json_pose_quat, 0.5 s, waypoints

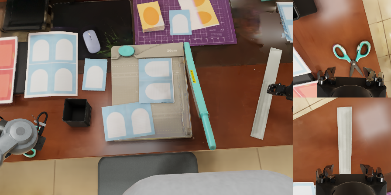R 409 -490 130, 24 -10 -96, 37 93 0, 71. L 306 457 100, 19 35 -92, -94 34 -6, 73. Camera 111 10 1088, 31 -2 -95, -5 -100 0
{"right": {"position": [0.409, -0.490, 0.130], "rotation": [0.130, 0.188, 0.973, -0.027], "gripper": 0.071}, "left": {"position": [0.306, 0.457, 0.100], "rotation": [0.183, -0.568, 0.797, 0.092], "gripper": 0.073}}

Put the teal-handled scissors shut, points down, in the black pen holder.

{"right": {"gripper": 0.070}, "left": {"position": [0.305, 0.459, 0.068], "rotation": [0.151, -0.636, 0.745, 0.129], "gripper": 0.074}}
